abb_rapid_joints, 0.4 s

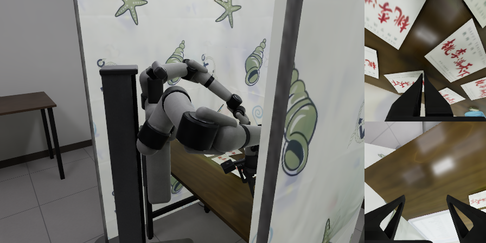R joints -60 83 -60 -127 -30 -52 -67, 342 -214 80, -2 -1 -100, 2 100 -1, 89. L joints -93 40 -107 -79 10 -4 -50, 502 221 28, 7 3 -100, -87 50 -5, 3. Torso joints 467. Base. Camera -23 -947 616, 15 93 -34, 99 -16 0
T_ROB_R: MoveAbsJ [-59.7,83.1,-60.3,-127.1,-29.5,-52.2,-67.4], vmax, fine, tool0;
T_ROB_R: g_MoveTo 89.0;
T_ROB_L: MoveAbsJ [-93.1,40.1,-106.9,-79.3,10.1,-3.5,-50.5], vmax, fine, tool0;
T_ROB_L: g_MoveTo 2.6;
Set_torso [467.1];
Set_base [0.0,0.0,0.0];

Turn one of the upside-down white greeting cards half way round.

T_ROB_L: MoveAbsJ [-92.0,39.2,-107.1,-79.1,10.1,-2.3,-49.5], vmax, fine, tool0;
T_ROB_L: g_MoveTo 1.9;
